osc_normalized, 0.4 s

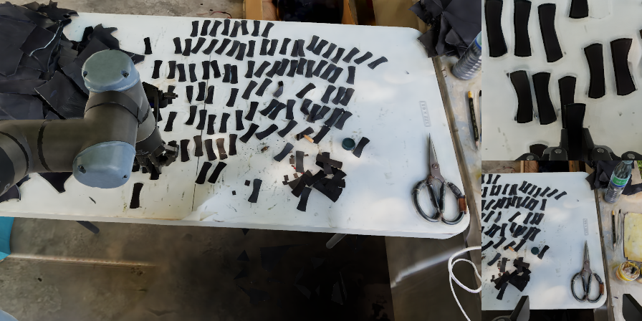R 380 -358 413, 49 0 -87, 0 -100 0, 88. L 464 213 39, -4 0 -100, 2 -100 0, 17. Camera 147 1 753, 43 3 -90, 6 -100 0

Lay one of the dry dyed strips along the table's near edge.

[0.000, 0.000, 0.000, 0.000, 0.000, 0.000, -1.00, -0.212, 0.365, -0.019, 0.000, 0.000, -0.006, 1.00]
